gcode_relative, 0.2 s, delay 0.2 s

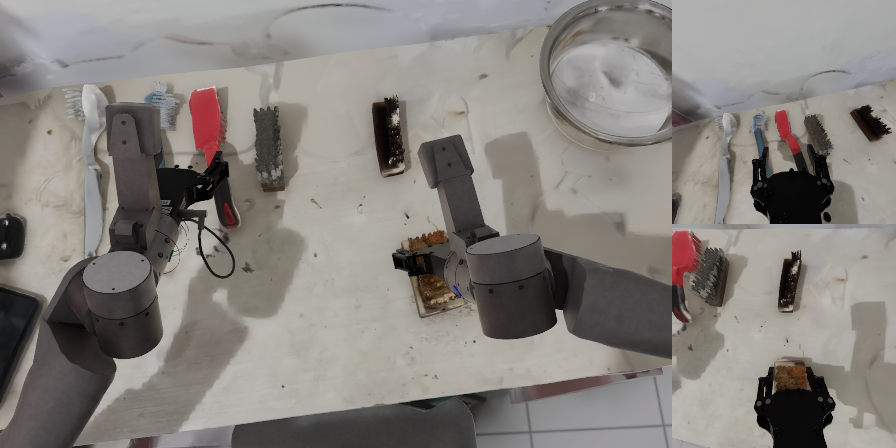R 368 -115 28, 39 17 -91, 18 -98 -11, 58. L 488 175 102, 80 -13 -58, -15 -99 1, 69. Camera 147 -5 850, 31 0 -95, -7 -100 -3

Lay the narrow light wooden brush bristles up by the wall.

T1 G91 G1 X0.4 Y0.1 Z0.0 A0.2 B-0.2 C0.1 S16.0
T2 G91 G1 X0.0 Y0.0 Z0.0 A0.0 B0.0 C0.0 S70.2
